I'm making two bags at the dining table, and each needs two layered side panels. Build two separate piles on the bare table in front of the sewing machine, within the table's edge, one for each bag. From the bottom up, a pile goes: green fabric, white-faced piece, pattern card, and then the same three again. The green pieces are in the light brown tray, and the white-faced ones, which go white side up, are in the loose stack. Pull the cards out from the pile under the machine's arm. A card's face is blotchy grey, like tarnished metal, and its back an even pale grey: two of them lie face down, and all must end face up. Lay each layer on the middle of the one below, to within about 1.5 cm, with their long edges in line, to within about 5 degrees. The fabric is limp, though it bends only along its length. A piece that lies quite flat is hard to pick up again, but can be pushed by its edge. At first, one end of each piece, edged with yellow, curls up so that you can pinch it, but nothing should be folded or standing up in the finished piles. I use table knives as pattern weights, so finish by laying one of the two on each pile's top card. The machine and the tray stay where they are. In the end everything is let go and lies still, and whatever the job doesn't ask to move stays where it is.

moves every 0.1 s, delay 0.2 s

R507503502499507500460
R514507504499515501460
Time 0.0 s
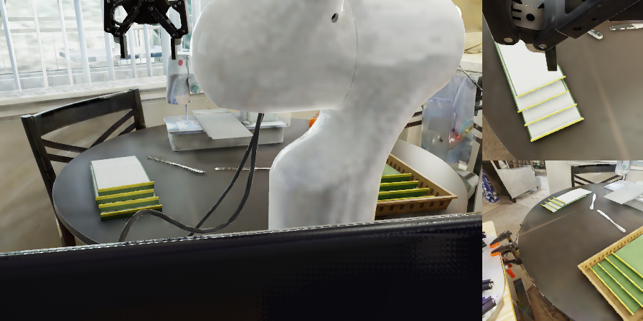C520 R462525454498600506400498504087e519427348

R526513509499520501460
R536517512499521501460
R539519515499520501462
R541521516500518501472
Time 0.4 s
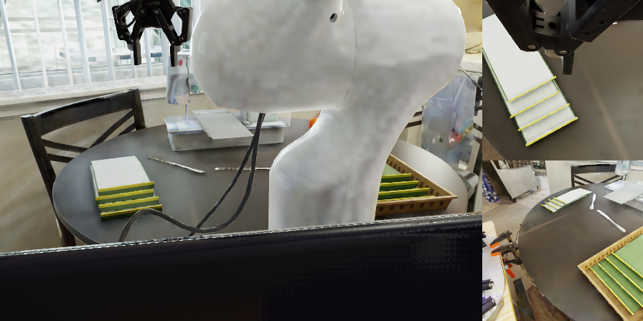C520 R466527455499600505401498516059e519427349

R541521517500516501482
R542522517501515501492
R533517514501512501500
R533517514501512500500
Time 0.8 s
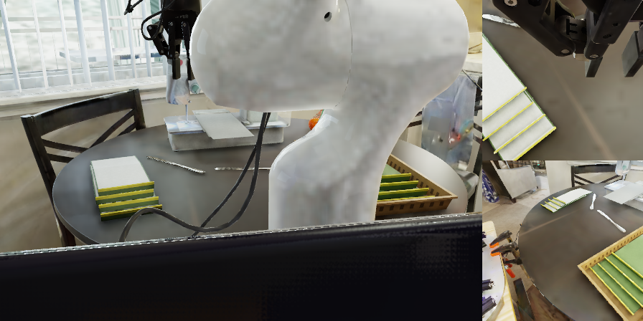C520 R479533459499600503405498532026e519427351

R534518514501512500500
R539520516502512500500
R534517514502510500500
R536518514501510499500
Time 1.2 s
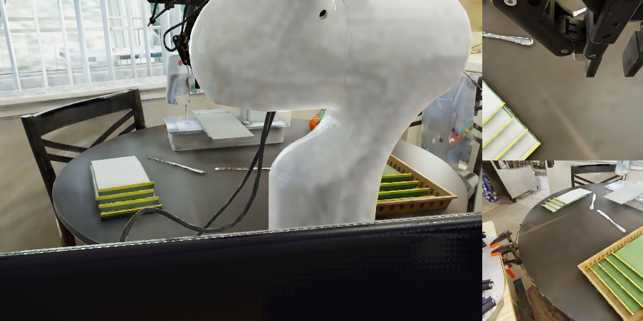C520 R489538462498600502410497543027e519426354

R537518515501510499500
R541520517501510499500
R535518515501509499500
R536519515501509499500
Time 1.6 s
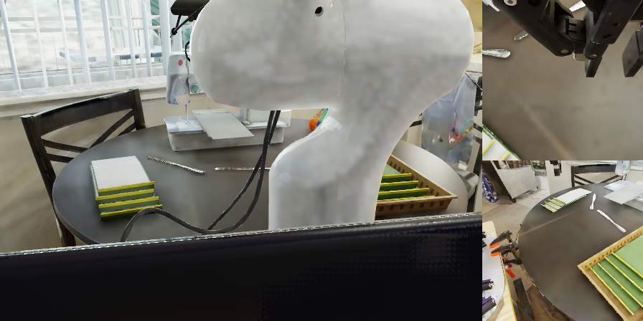C520 R499544465498600502414497551027e520427358

R537520516501509499500
R541521517501509499500
R535517515501508499500
R536518516501508499500
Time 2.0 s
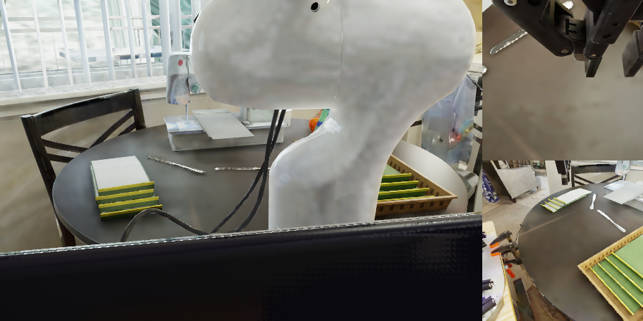C520 R510549469497600502419497558027e521427363

R537518517501508499500
R541519520501509499500
R535516519501507498500
R537517520501508498500
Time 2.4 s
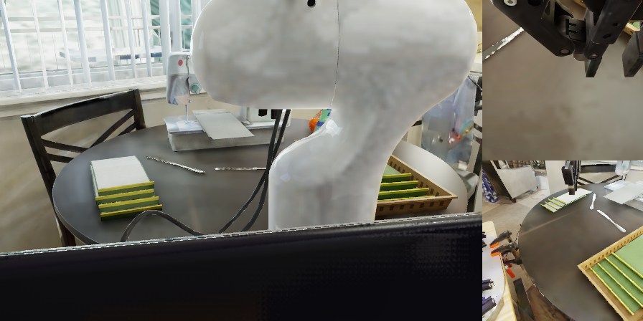C520 R520555471497600502424497565027e523428368

R538519521501508499500
R542520522501509499500
R536517519501508499500
R536518520501508499500
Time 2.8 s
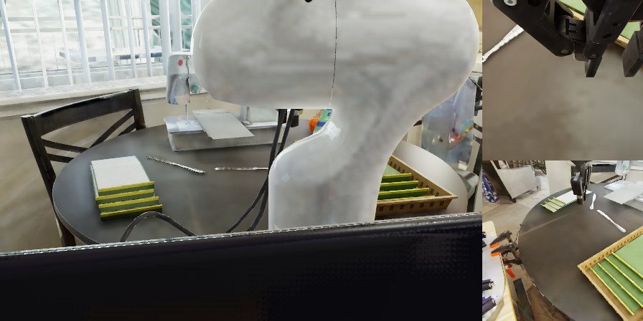C520 R530560474498600502429497571027e525429374

R537519520500508499500
R541521522500509499500
R536518520501508499500
R537520520501509499500
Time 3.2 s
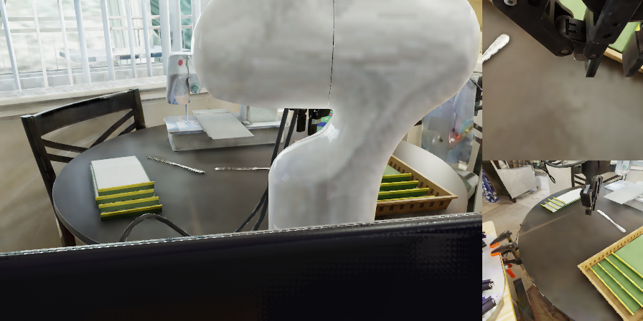C520 R541565477498600501435498576027e527431381

R538521520501510499500
R541522522501511500500
R534518520501510500500
R535520521501511500500
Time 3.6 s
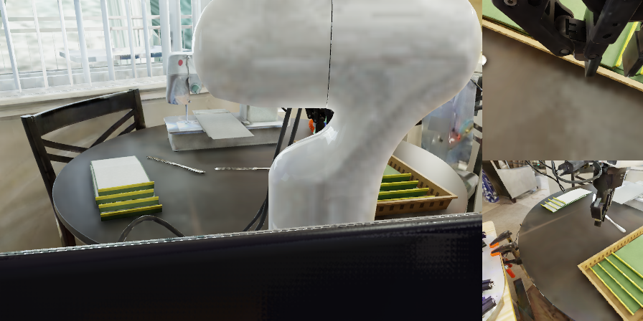C520 R552571481499600501442499581027e531434388

R535521521501513500500
R539524522501514500500
R533520520501512500500
R533522520501515500500
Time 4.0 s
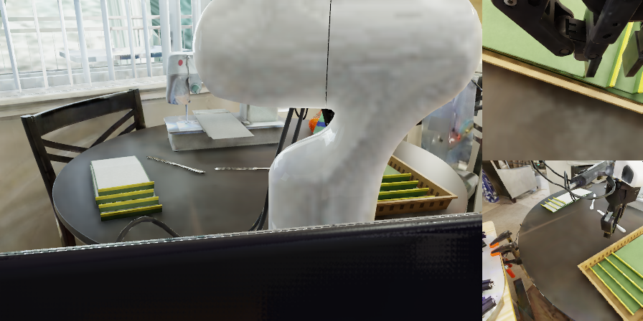C520 R562577484499600500450500587027e534439395

R531522520501516500500
R529521519501517500500
R525518518501514500500
R519518515501512500500
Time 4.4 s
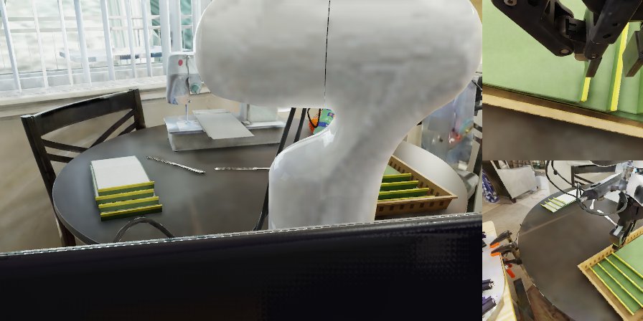C520 R571583487499600499462500592027e537443402

R513517513501510500500
R509516511501508500500
R507514510501507500500
R507512509502506500500
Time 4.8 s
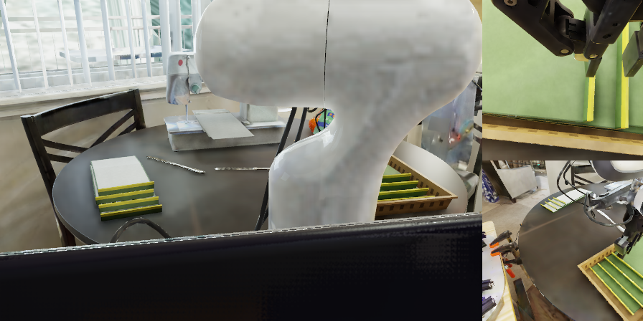C520 R576588489499600498471501596027e539448407

R507510509502506499500
R507509509502506499500
R506509508502506500500
R505507508502505500500
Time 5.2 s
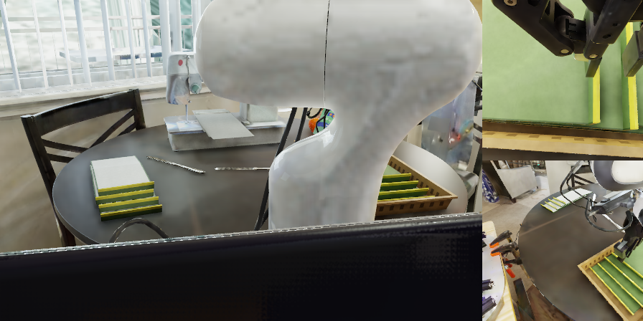C520 R577592489499600498475502597027e540450409

R505504508502504500500
R505502507502503499500
R505500507502503499500
R504500507
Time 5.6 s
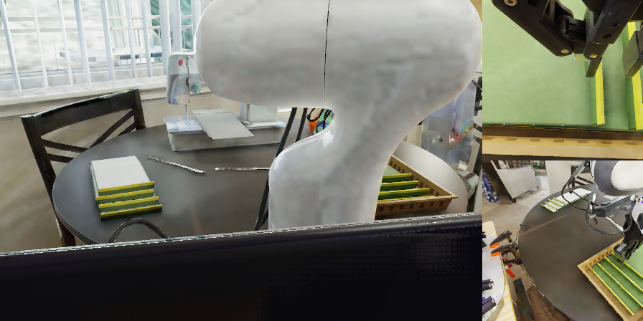C520 R577594489499600498477501597027e540451410

R504500506
R503500505
R502501504
R501501502
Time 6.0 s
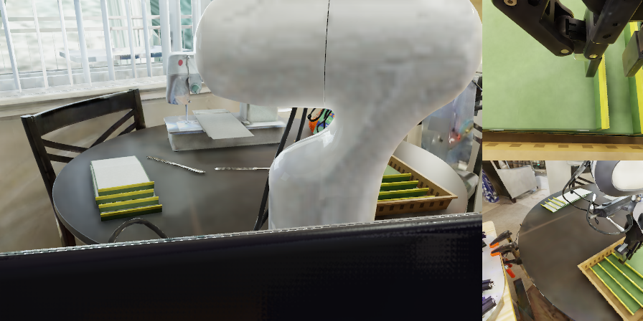C520 R578594490500600499479500598027e540452410

hold
hold
hold
hold
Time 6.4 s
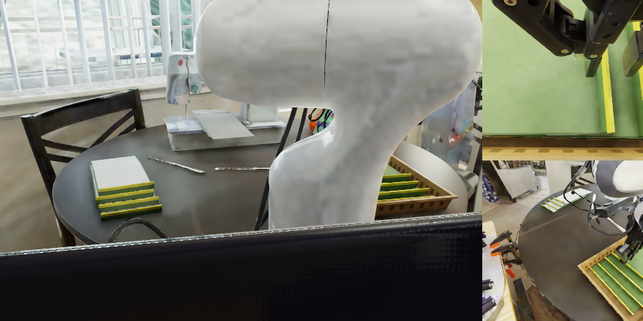C520 R578594491500600500480500598027e541452411

hold
R500505501
R502512503
R502515504
R501517505
R500513504
R500508504
R499503503
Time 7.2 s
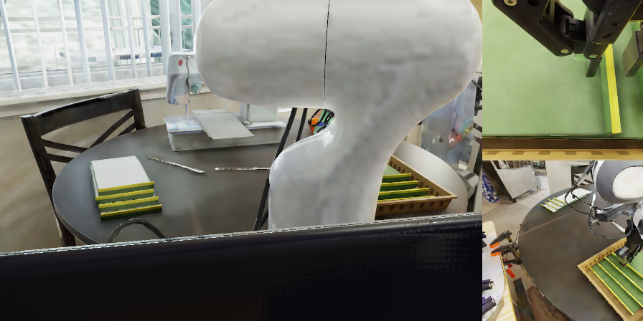C520 R579598492500600500480500598027e541454413

R499500502
hold
hold
R499500500500500501473
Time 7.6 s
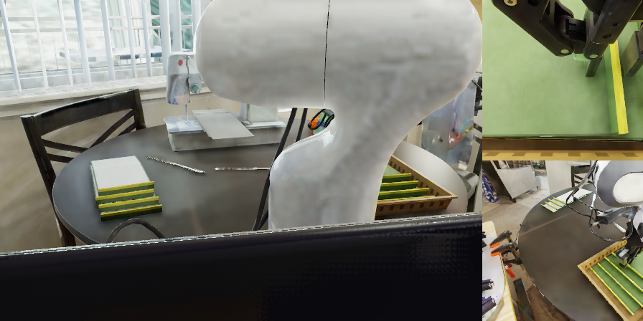C520 R579599492501600500480500598027e541456414

R499500500500500501473
R499500500500499501476
R499500500499499501486
hold
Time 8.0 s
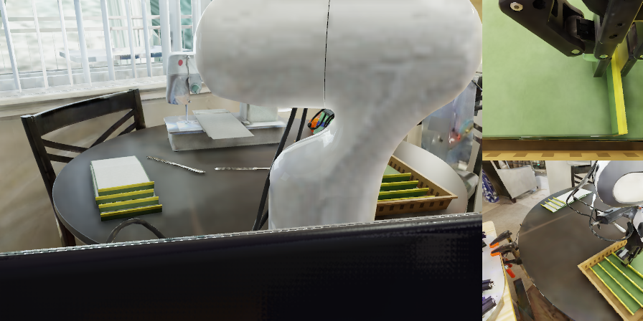C520 R579599493500600500481500598009e541456414

hold
hold
hold
hold
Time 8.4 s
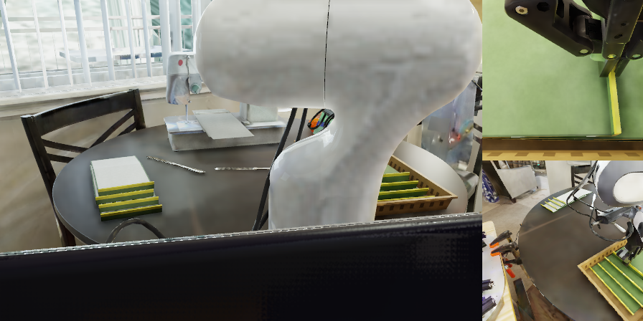C520 R579599493500600500480500598004e541456414

hold
hold
R499478502
R498456506
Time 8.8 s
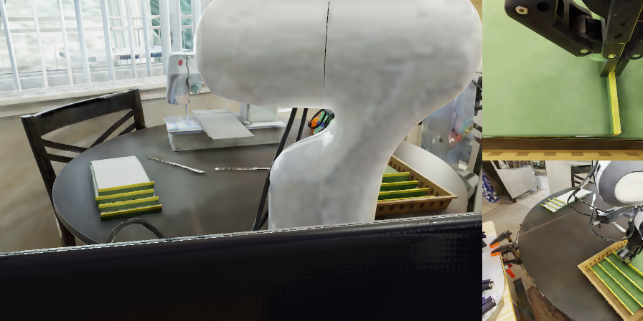C520 R579599493500600500480500598004e541456414

R498433509
R498416509
R498409507
R498409504
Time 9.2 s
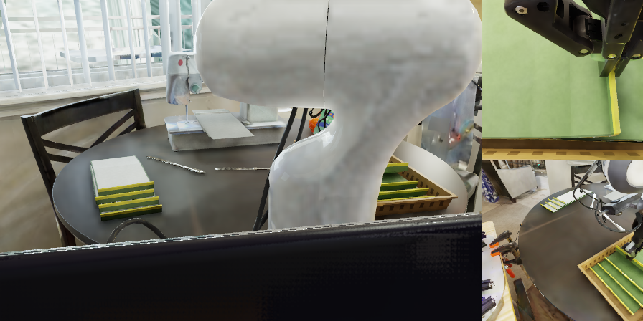C520 R578590496498600499479500598004e541453411

R498412501500502497496
R498415500499503497496
R499417497499503497496
R500417495499504497496
